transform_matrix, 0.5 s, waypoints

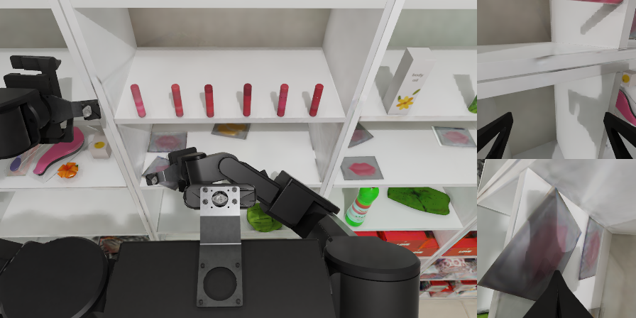R 410 134 21, 58 47 -67, 67 20 72, 0. L 338 294 338, 93 -3 -36, -36 3 -93, 99. Camera -144 -15 715, 65 -2 -76, -2 -100 1
right matrix: -0.467 0.669 0.578 0.410 0.862 0.197 0.467 0.134 0.199 0.716 -0.669 0.021; gripper: 0.000
left matrix: -0.034 -0.357 0.934 0.338 -0.999 0.027 -0.026 0.294 -0.015 -0.934 -0.357 0.338; gripper: 0.099

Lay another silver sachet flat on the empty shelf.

right matrix: -0.476 0.656 0.585 0.413 0.858 0.203 0.471 0.142 0.190 0.727 -0.660 0.027
